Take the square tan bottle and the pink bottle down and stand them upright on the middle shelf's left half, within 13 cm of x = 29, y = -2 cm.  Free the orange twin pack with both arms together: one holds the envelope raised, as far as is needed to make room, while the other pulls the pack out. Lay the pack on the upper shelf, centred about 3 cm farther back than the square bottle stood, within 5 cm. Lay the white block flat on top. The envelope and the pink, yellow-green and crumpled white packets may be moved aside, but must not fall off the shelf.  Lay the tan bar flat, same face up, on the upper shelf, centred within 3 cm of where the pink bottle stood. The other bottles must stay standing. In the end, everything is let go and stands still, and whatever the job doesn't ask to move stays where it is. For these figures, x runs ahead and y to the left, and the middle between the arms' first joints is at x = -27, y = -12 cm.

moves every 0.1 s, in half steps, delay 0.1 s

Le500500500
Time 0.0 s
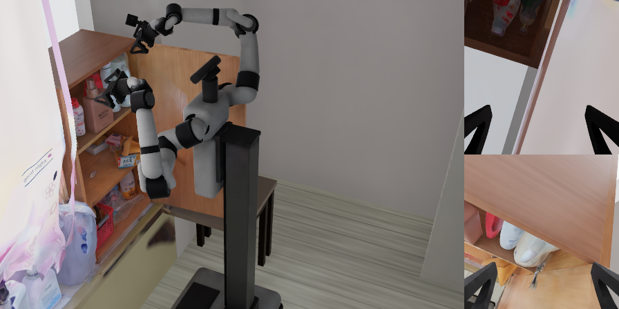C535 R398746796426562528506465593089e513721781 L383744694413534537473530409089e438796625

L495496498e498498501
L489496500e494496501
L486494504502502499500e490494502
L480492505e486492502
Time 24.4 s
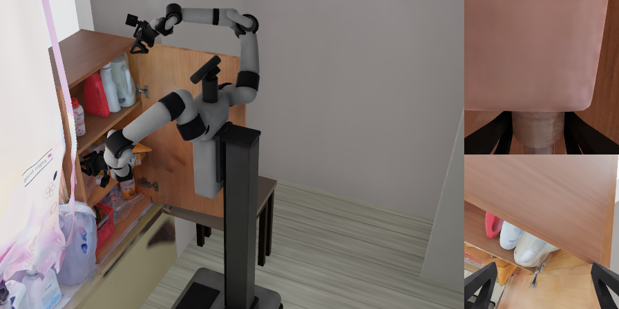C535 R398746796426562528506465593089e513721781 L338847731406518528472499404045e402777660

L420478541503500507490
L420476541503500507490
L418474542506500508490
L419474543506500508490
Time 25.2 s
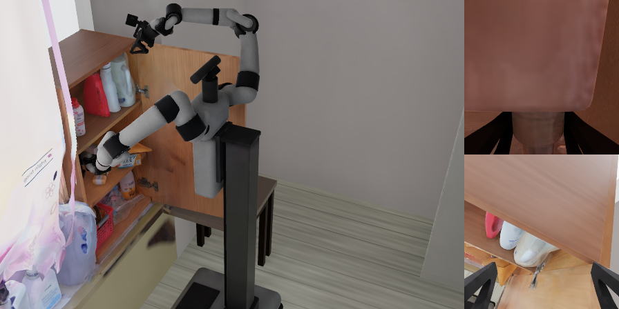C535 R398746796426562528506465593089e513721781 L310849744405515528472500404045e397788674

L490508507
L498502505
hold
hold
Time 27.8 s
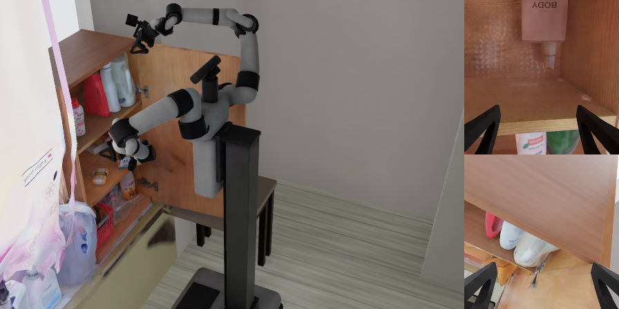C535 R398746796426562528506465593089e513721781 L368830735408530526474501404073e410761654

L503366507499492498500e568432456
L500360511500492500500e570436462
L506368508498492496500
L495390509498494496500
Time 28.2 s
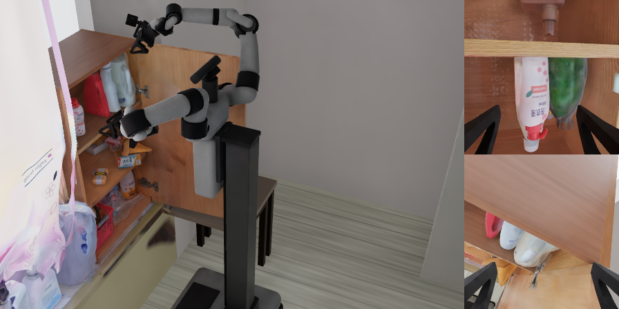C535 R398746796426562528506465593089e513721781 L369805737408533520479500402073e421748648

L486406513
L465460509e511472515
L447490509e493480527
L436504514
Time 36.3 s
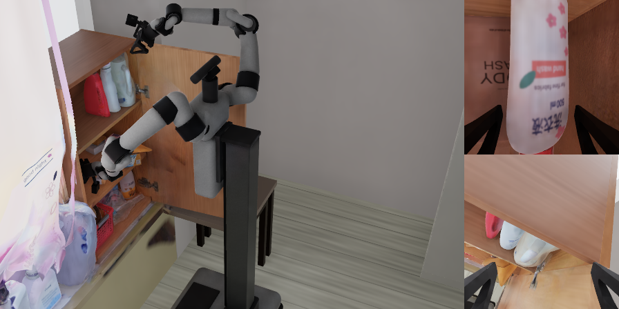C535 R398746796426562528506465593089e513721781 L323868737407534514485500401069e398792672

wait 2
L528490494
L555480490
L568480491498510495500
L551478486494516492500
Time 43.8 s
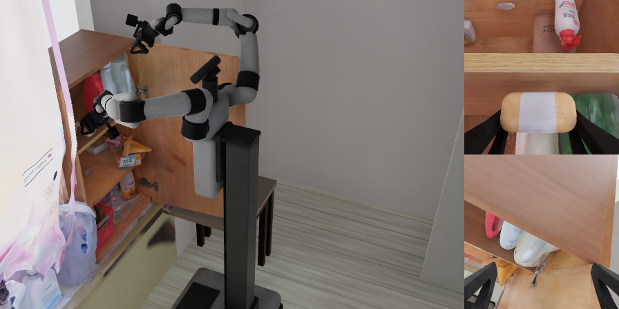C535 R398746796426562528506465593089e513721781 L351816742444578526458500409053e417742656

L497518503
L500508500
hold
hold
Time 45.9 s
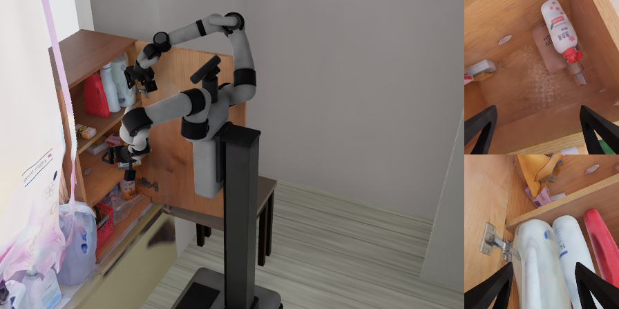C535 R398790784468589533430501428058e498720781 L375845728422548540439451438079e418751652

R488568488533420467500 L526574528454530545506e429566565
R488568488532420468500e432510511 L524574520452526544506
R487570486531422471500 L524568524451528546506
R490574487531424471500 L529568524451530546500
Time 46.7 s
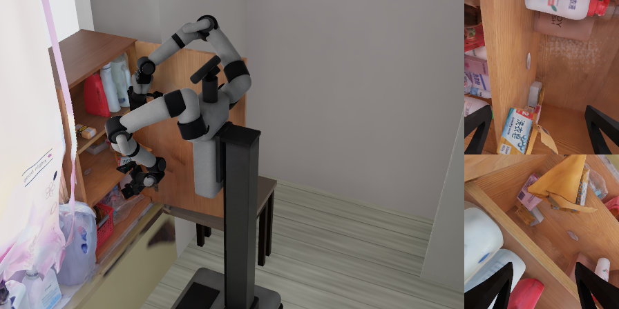C535 R393816781463584539527550417058e474724784 L382870737415524547474403502089e398776681

R495556480516460486500 Le500504489
R503524488504488494500e484504490 L496496495e501502487
R506506499e500496489 L498496495
L498498495
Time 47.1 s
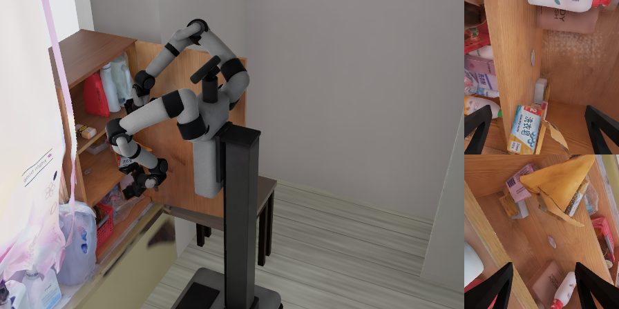C535 R392825778461584539549554432058e467727784 L383871737415524547476403505089e398779682

L498498496
hold
hold
hold
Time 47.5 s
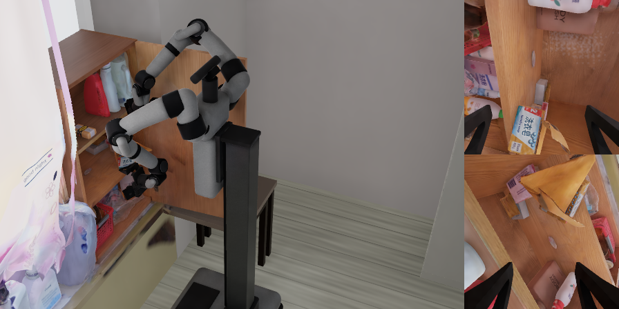C535 R392825778461584539549554432058e467727783 L383871737415524547476403505089e398779682

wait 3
R497518508503502501500
R494538516504502505500
R494556520507506506500
R499564518508510503500
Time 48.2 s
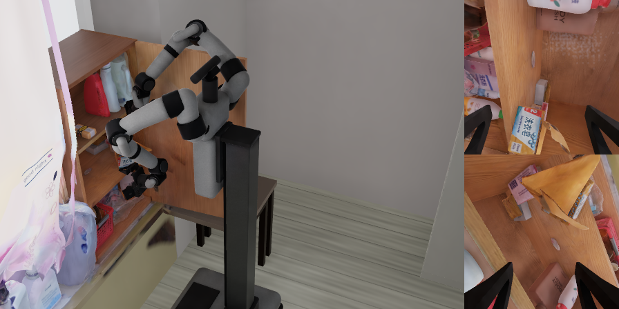C535 R391829780460582541546557432058e464728783 L383871737415524547476403506089e398779682

R502568510510514502500
R506572508511516504500
R511576506513518505500
R515578504516520506500
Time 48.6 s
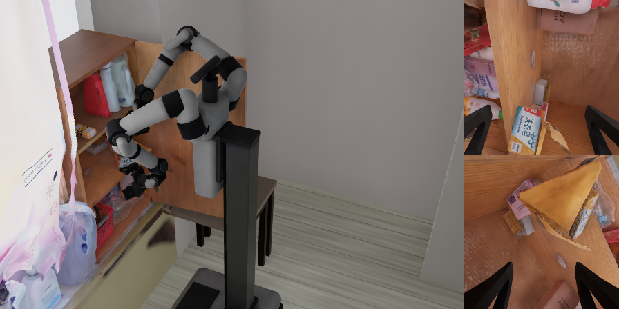C535 R391842783462577551536563431058e456735783 L383871737415524547476403506089e398779682

R522578501520518506500
R526578499525518506500
R534576498532516508500
R535572495535516508500
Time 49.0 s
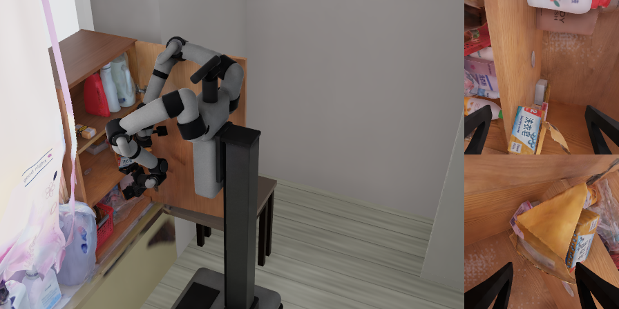C535 R395856785466565568522576439058e445746781 L383871737415524547476403506089e398779682

R546570495543512507500
R548566494548510509500e447612469
R534544487528504503500e469574481
R516522482
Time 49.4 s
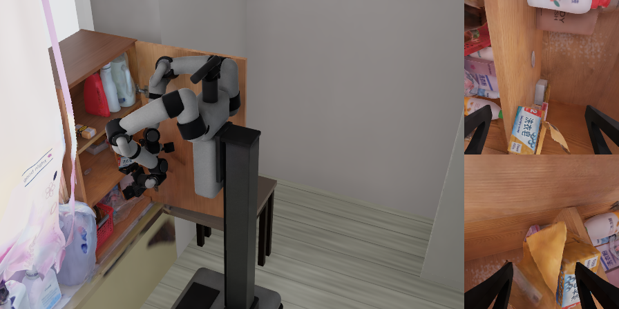C535 R403868787470540587513592462058e435763776 L383871737415524547476403506089e398779682

R499500492
hold
hold
R493504519508500503500
R488510536513500505500
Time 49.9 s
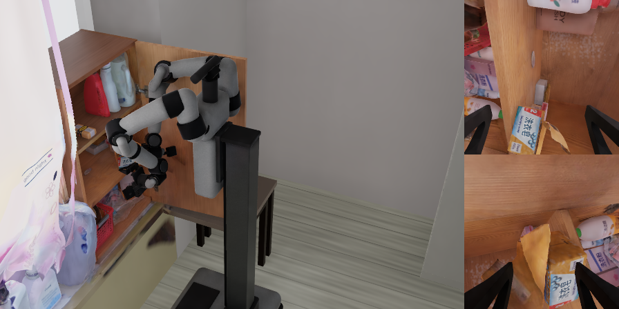C535 R404870785470539587513592463058e433767775 L383871737415524547476403506089e398779682

R487516548518498505500
R488518545518498505500
R486514533511498504500
R489512525
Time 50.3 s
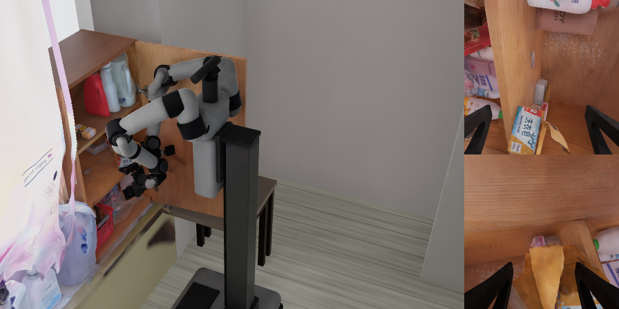C535 R401871795470528591509596473058e433771776 L383871737415524547476403506089e398779682

R490512522
R490512526e509514529
R497510517499498498460e507512525
R502506510499500498460
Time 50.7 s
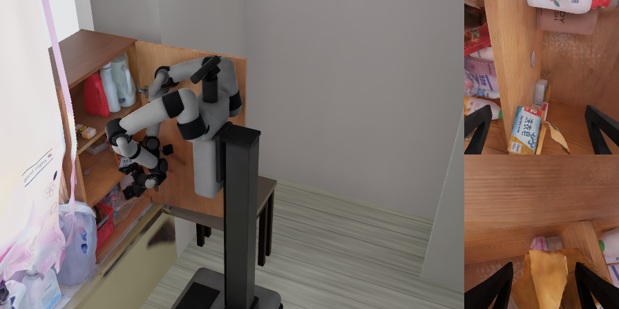C535 R399873800469528591509596474045e433773778 L383871737415524547476403506089e398779682

R500502500500498500460
R499502498500498500476
R499502498500498500491
R499502498500498500491
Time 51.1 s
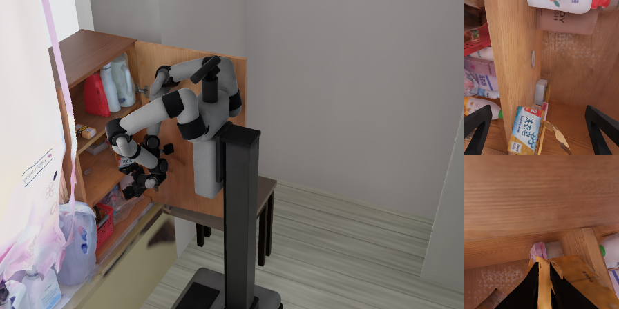C535 R399873801470527591509596474010e434774780 L383871737415524547476403506089e398779682

R499502498500498500491
hold
hold
hold
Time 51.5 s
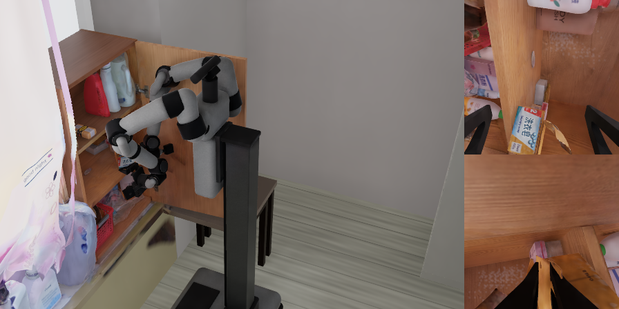C535 R399873801469527591509596474010e434773780 L383871737415524547476403506089e398779682

hold
R501478497497500499491
R501456497495500498491
R500440496493500499491
R497434508496502500491
R483442510491508495491 L517512538498502501500
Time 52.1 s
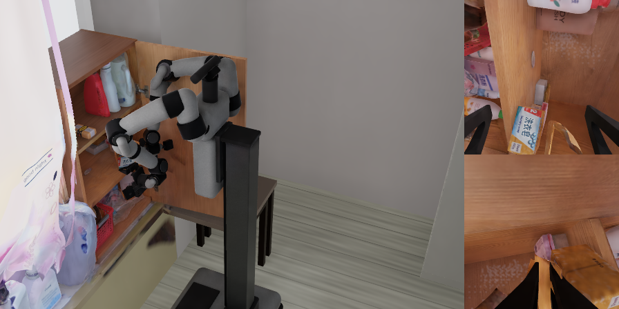C535 R399866799467531589511595471010e435766780 L383871737415524547476403506089e398780683

R466450511487512495491 L535524578495504502500
R445454518485516496491 L550532607496508500500
R439458525486520493491 L553532608495508498500
R433460522484520494491 L547530599494502501500e515576561
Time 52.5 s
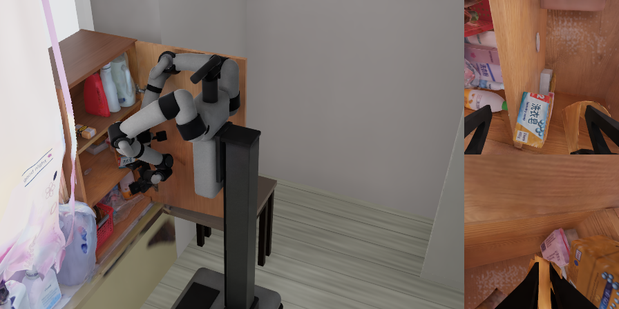C535 R392858800475541588514591462010e437758780 L388875750416524548477403509089e398789690

R435464516482518495491 L544524601496496502500e523580560
R464478508489512496491 L541524596499488498500
R490492502496506500491 L537522591499482498500
R508506488e500506511 L534520590502478499500e604696488
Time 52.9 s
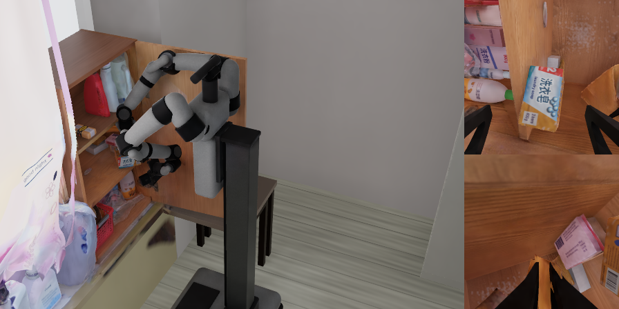C535 R381851805485547587511588454009e437758779 L394878770413524543478403510089e403806700

R506504493e501506513 L536540574497476493500e603646533
R503500497 L533544538494486492500e562566540
R501496506 L524508529
R500498504 L499490513
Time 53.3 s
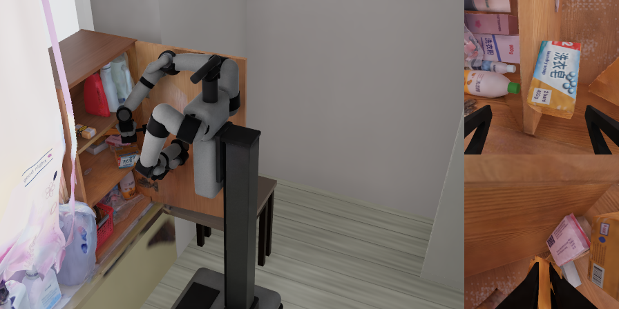C535 R382853802485550585512587451009e437758780 L399884782410527533475404509089e417829702

L498494505
L498494505
L498494505
L498494505
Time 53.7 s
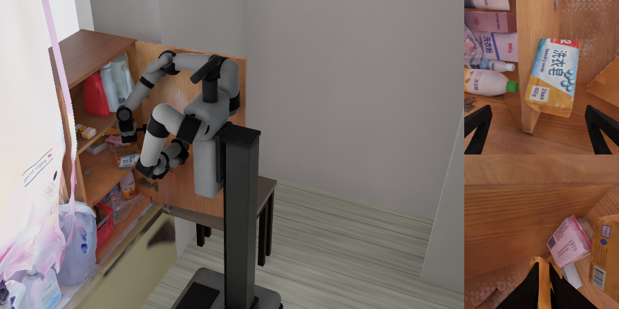C535 R382853803486549586512587452009e437758780 L399883782410527533475404508089e417829703

L500496504
hold
hold
hold
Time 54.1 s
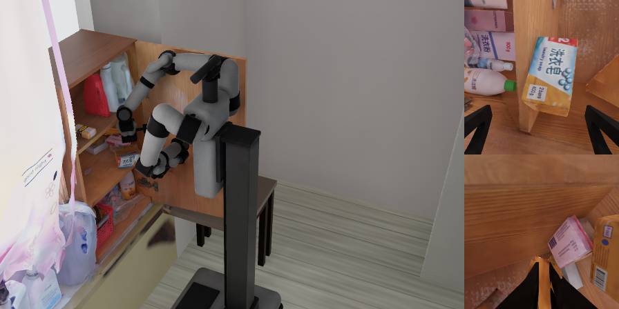C535 R382852803486549586512587452009e437758780 L399883783409526533475404508089e417829703

L490502518502496499500
L480504533502492499500
L472502541502488499500
L473502543503488501500e499468562
L470504536502490499500e499460562
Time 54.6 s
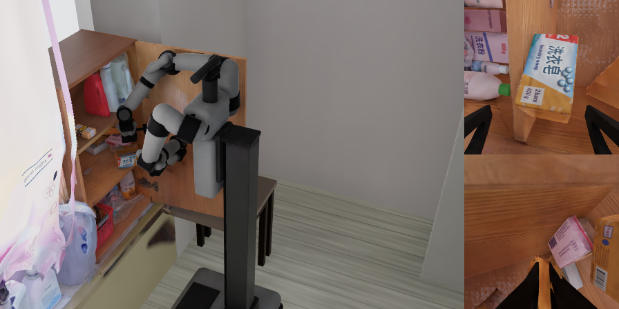C535 R382852803486549586512587452009e437758780 L394884788407525528476403507089e418827710

L466502531498490501500
L470500520500494500500
L478502514
L480504509e489462525
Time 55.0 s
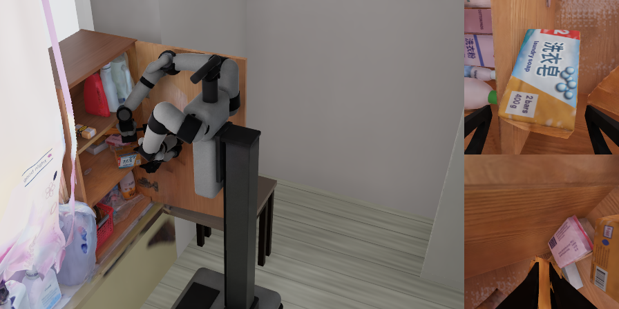C535 R382852803486549586512587452009e437758780 L388884793406524523476403505089e418820720

L475502507e489456529
L485498505500500500460
L495496504502500499460
L503502501499500498464
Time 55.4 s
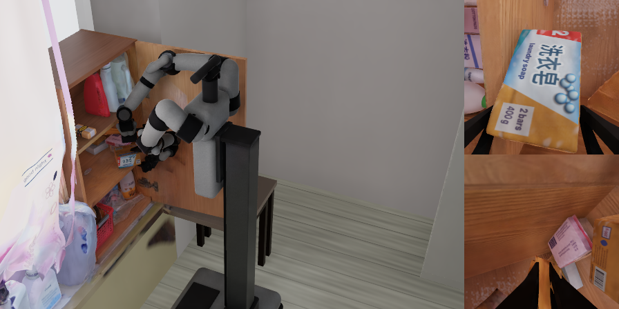C535 R382852803486549586512587452009e437758780 L384884794406523523477403505075e416816722

L502504499499498498469
L504504500501500497469
L504504500501500497469
L501504497
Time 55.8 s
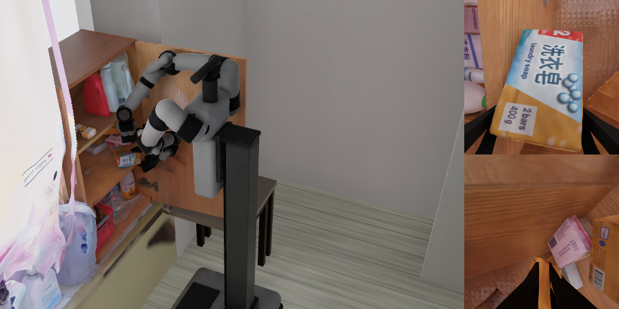C535 R382852803486549586512587452009e437758780 L384884794406523523477403505072e416816722

L501504497
L501504497
hold
L504496498
L507490497
L513484499
L508482499e490476507
L515472480498512501490e467462480
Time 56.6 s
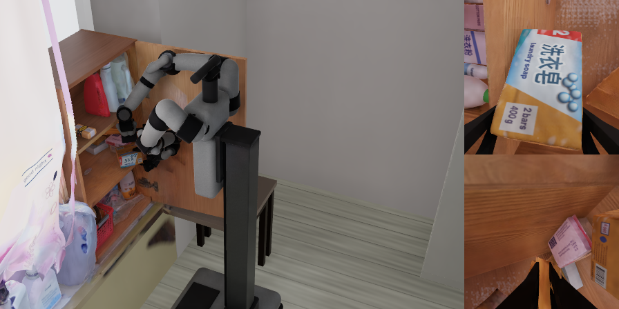C535 R382852803485549586512587452009e437758780 L387882794406525523475403504071e415815721

L524462465500524500490
L519458445504526500472
L497464427503522503474
L472468405504516505474
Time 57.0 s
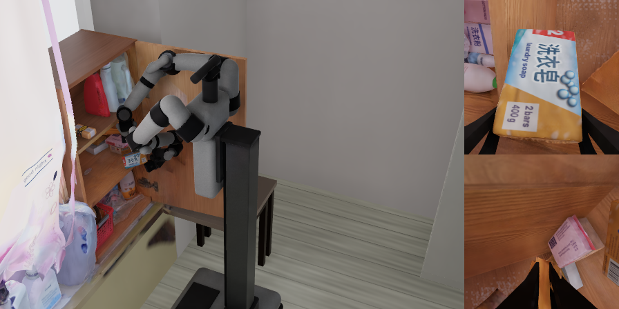C535 R382852803485549586512587452009e437758780 L394878786412530536471405508067e407808712

L461466399506512504474
L454466393507508506490
L452470390507504506490e474416424
L457476386505500506490e485422432
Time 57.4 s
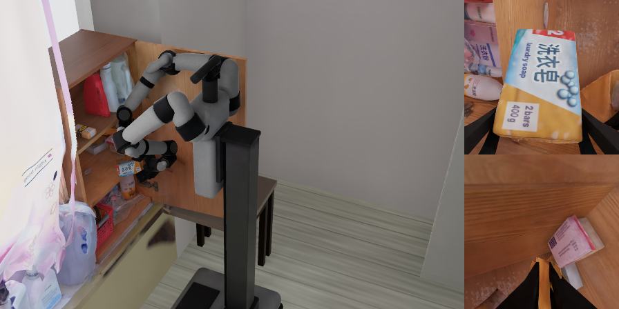C535 R382852803485549586512587452009e437758780 L390876765415531543470405508067e399797695

L455472386504498509490
R474508486503484501492 L455472386505494511490
R446516474507468501492 L458476383503494512490
R435528463507462501492 L461480379503494512490
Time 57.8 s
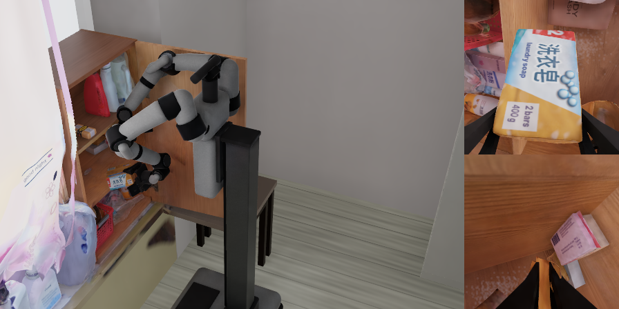C535 R378852803479547586514588455009e436759779 L385875740414530542471405507067e398785681

R439534457504462500492 L460478382503494512490
R444540468505466502492 L469478433504496509490
R444544473506470504492 L479480483503498507490
R447562476507476506492e484572494 L490480518507502506490
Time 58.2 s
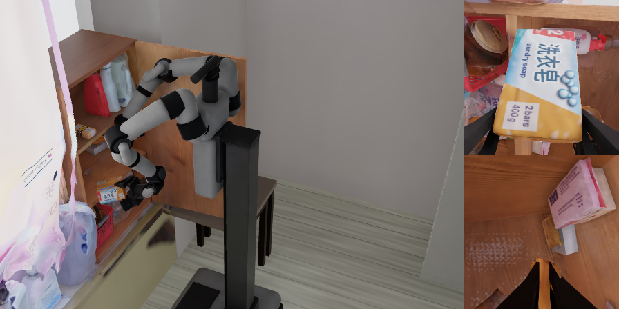C535 R365858797457541580522591465009e433766775 L380874719411528537473404507067e400779670

R451574478505480506492e486586493 L492482521505504506490
R464582483502484505492 L492482517504504505490e499492512
R468580482502486505492 L490482518504504505490
R482570484501492502492 L492488510
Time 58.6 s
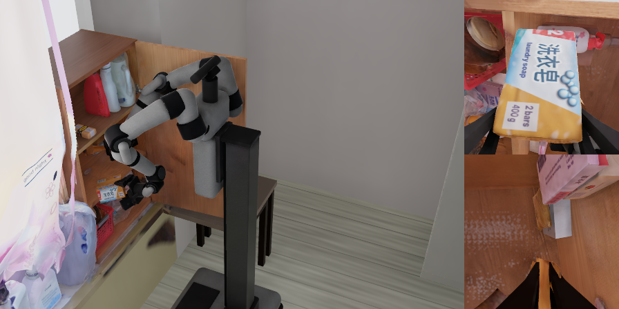C535 R355870795445534576521594473009e431781773 L379873721411526538474404506067e400778670

R495564485 L497496503
R501558488e505554496
R501554493e507552497
R507538497497500497531
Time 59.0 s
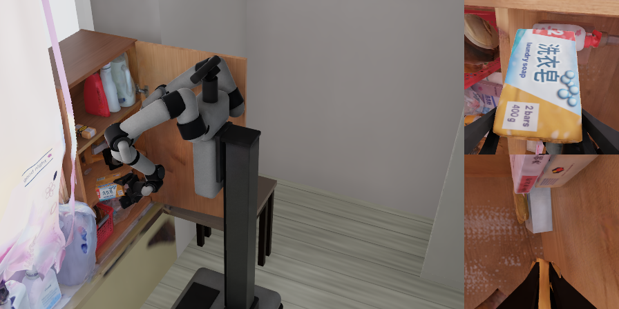C535 R352880793442533574521594475008e431792770 L379872721411525538475403505067e400777671

R508520499498500496531
R501504497499500498525
R499502498500500500506
hold
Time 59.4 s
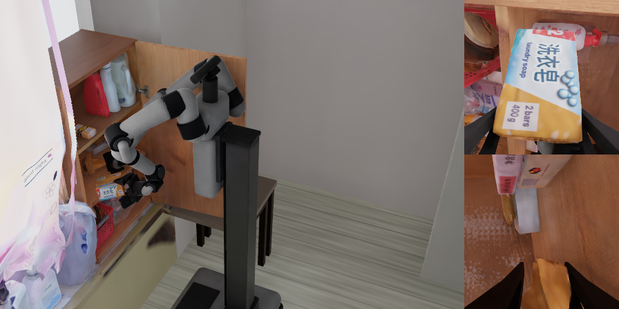C535 R353884793442534574521594474037e431796770 L379872722411525539475403505067e400778671

hold
hold
R516490482493500494500
R530478464487500491500
R536464453483498488500
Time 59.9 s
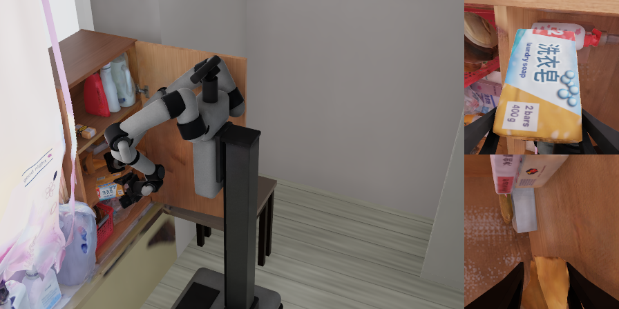C535 R356884790443538573524592471037e431793771 L379872722411525539475403505067e400777671

R532456464486498489500
R544456467483494481500
R551456462478488475500
R555454457474484472500
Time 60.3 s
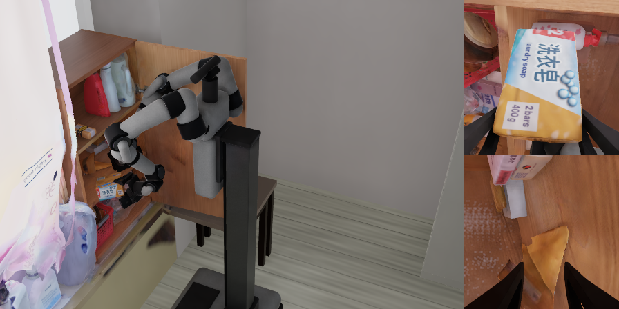C535 R366877778445557561540582459037e432778778 L379872722411525539475403505067e400777671

R555452462474484472500
R535470480485492482500
R508484499
R499496503
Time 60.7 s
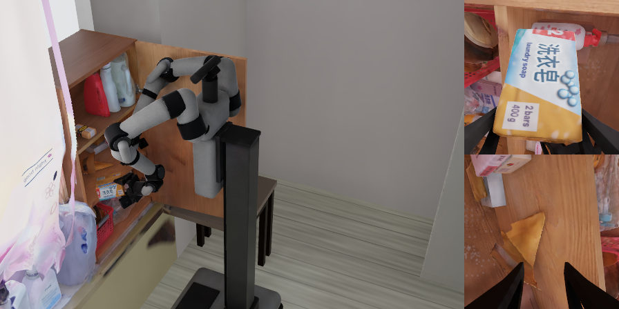C535 R373871773449570550553571454037e435766781 L379872722411525539475403505067e400777671

hold
R499496503
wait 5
R522460501499482487500
R542420501496464476500
R542392505497466479500 L509472505498496496490
R534392513501482487500 L517446514499492494490
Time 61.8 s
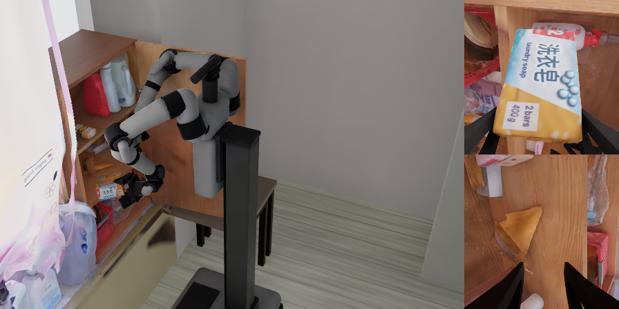C535 R378862771451577541566564460037e439756783 L379871722411526539474403505067e400776671

R534402502499498492500e553408482 L521428521499492492490
R528404489497506497500e553418476 L511426515497490493490
R527408488495518502500 L509428511496490491490
R531414486494526505500 L515430513498490490490
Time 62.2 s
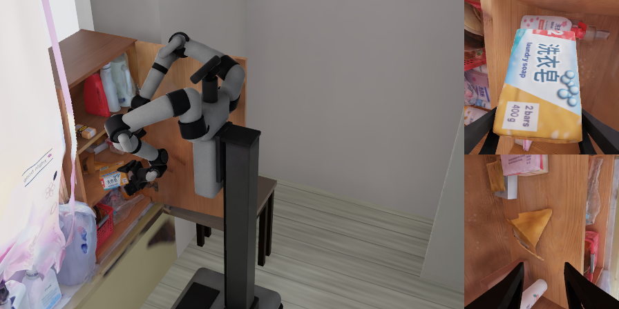C535 R385843772454580540569560459037e450738781 L384859726411531534468405504067e402767670

R528416494493532510500 L515430513499490492490e519460474
R525414493492534510500 L515430513497490493490e519464474
R524414500491536513500 L514430511499490492490
R525416502489538514500e566450470 L513426509499488494490
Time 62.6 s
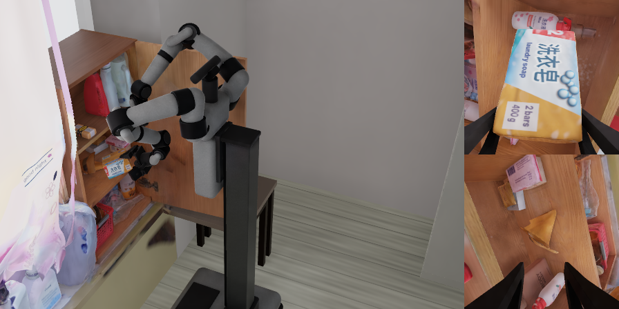C535 R391827770460580544554560441037e460728779 L388845730412537529462408502067e405758666

R526416508484536514500e572456479 L508418512500486496490
R523412512482534515500 L506416513501486497490e536428506
R526414523480534514500 L505414511502486499490e546416510
R529416524479532512500 L506412513504488500490
